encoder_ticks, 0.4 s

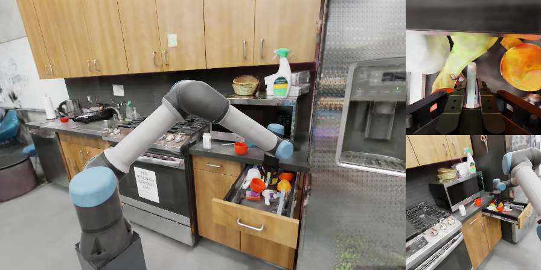R joints -212 -35 71 -122 -86 -42, 718 -271 -80, -2 8 -100, 18 -98 -8, 13. Camera -204 -552 483, 76 57 -31, 59 -81 -6
-362,1648,2851,659,1066,1567,13

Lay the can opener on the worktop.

-384,1647,2847,644,1089,1645,0
